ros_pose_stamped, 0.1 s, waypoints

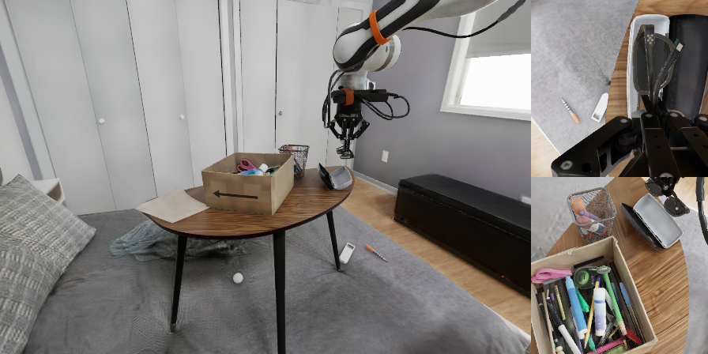R 617 -46 120, 0 0 -100, 61 79 0, 6. Camera 32 611 298, 82 -49 -30, -52 -85 -3
pose: {position: {x: 0.6167, y: -0.0457, z: 0.1200}, orientation: {x: -0.325, y: -0.946, z: 0.000, w: 0.001}}
gripper: {position: 0.0056}

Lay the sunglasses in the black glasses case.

pose: {position: {x: 0.6195, y: -0.0406, z: 0.0704}, orientation: {x: -0.323, y: -0.946, z: -0.001, w: 0.000}}
gripper: {position: 0.0001}
